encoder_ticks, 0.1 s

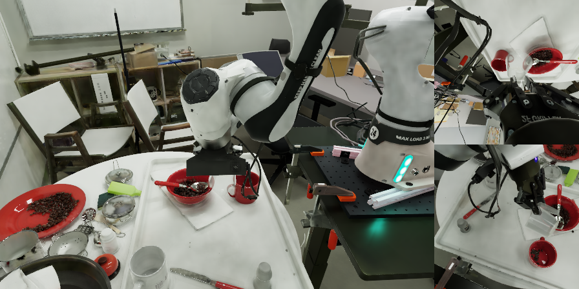R joints 48 32 -41 -138 -20 148 124, 435 -60 202, -14 -53 -83, 99 -13 -8, 27. Camera 469 560 626, -3 -86 -51, -100 4 0
2590,2407,1586,476,1825,3726,3462,27

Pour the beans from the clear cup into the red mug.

2404,2349,1717,473,1962,3808,3264,0
